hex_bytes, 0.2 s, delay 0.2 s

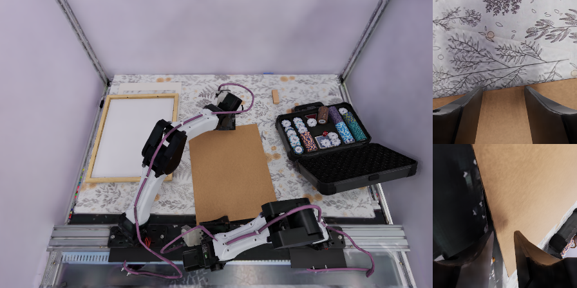R 5 936 227, -8 70 71, -1 -71 70, 26. L 8 933 639, 2 79 62, 100 -1 -1, 49. Camera 954, -2 86 50, 100 2 0

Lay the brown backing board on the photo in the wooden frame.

7FA7FF84C800800800B488008008008008008006E9
